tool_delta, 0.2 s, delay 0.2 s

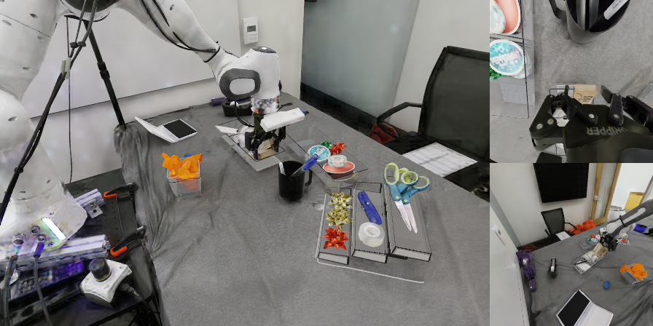R 37 538 819, 0 100 0, -88 0 -47, 74. Camera 618, -4 57 82, 100 7 0

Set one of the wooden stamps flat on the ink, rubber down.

R498501499500500500499
